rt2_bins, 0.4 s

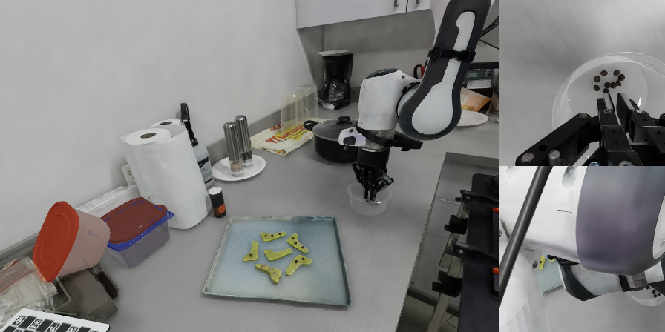R 408 -65 35, -1 0 -100, -86 51 1, 12. Camera 251 594 488, 60 -66 -45, -77 -62 -13

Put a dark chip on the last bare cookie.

0 128 128 124 128 128 128 221
